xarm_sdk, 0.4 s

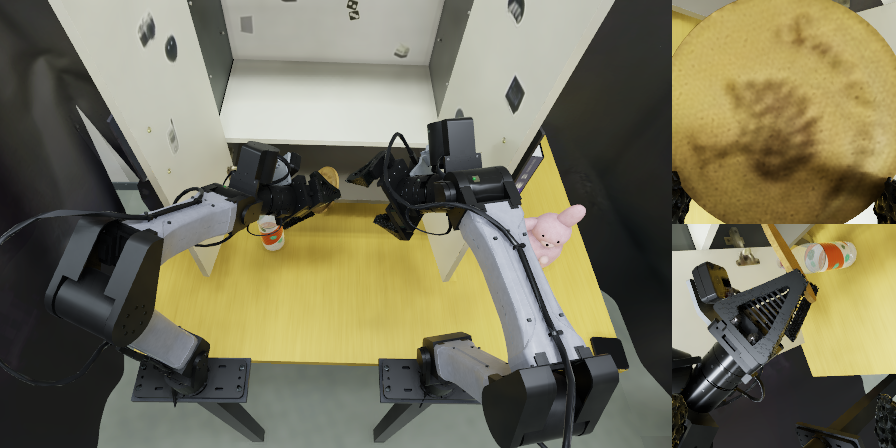R 247 -88 456, 40 65 -65, -37 -54 -76, 93. L 323 -8 337, 38 -73 -57, -4 -62 78, 89. Camera -179 -22 1033, 54 -2 -84, 0 -100 2
right.set_servo_cartesian([247.3, -88.1, 455.7, -130.5, 1.5, -32.9])
right.set_gripper_position(842)
left.set_servo_cartesian([322.7, -8.3, 336.9, 126.1, -15.2, 16.5])
left.set_gripper_position(808)

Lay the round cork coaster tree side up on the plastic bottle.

right.set_servo_cartesian([250.0, -88.2, 466.0, -130.3, -1.8, -32.6])
right.set_gripper_position(850)
left.set_servo_cartesian([327.7, 9.7, 284.9, 150.1, -13.1, 12.5])
left.set_gripper_position(764)
